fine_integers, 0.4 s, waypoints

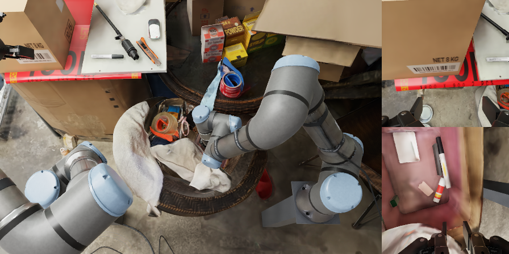R 251 -114 -141, -23 -26 -94, -41 -85 34, 28. L 373 538 438, 48 0 -88, -1 -100 -1, 88. Camera -170 -14 1137, 40 2 -92, 1 -100 -1
25074,-11403,-14140,27436,-6526,-2421,2773,37278,53769,43782,-30410,160,-7757,8758

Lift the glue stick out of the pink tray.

25020,-11914,-14805,27233,-6825,-2398,2744,37279,53770,43784,-30410,160,-7757,8760
